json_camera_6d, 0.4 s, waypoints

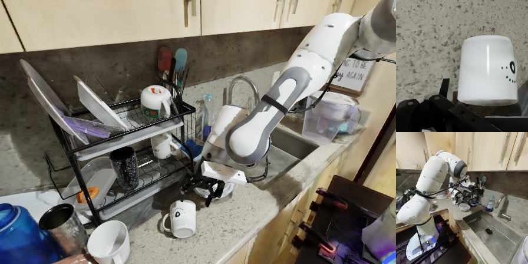R -13 238 638, -37 91 18, -90 -30 -31, 87. Camera 633, -2 -85 -52
{"arm": {"position": [-0.013, 0.238, 0.638], "rotation": [0.231, 0.279, -0.932, -0.900, -0.302, -0.314], "gripper": 0.087}}

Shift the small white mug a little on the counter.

{"arm": {"position": [-0.024, 0.238, 0.638], "rotation": [0.235, 0.228, -0.945, -0.876, -0.372, -0.308], "gripper": 0.088}}
